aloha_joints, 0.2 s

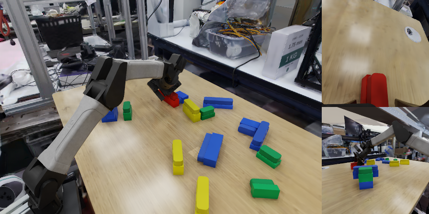R joints 26 148 130 -34 -41 -69, 528 341 35, 13 79 -60, 91 14 39, 69. Camera 161 -406 514, 34 76 -55, 90 -43 -5
[0.445, 2.590, 2.263, -0.588, -0.718, -1.206, 0.93]

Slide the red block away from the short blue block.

[0.445, 2.590, 2.263, -0.588, -0.718, -1.206, 0.38]
